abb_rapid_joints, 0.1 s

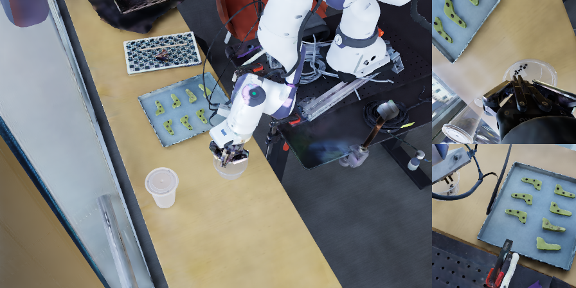R joints 26 48 -11 -123 -31 181 -5, 532 159 34, 20 -6 -98, -81 55 -20, 9. Camera 849 869 1241, -22 -54 -82, -93 38 0
MoveAbsJ [26.1,48.4,-11.4,-122.8,-31.3,181.3,-5.3], vmax, fine, tool0;
g_MoveTo 9.0;

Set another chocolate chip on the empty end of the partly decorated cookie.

MoveAbsJ [25.1,49.6,-10.7,-121.5,-31.4,181.4,-5.8], vmax, fine, tool0;
g_MoveTo 9.4;
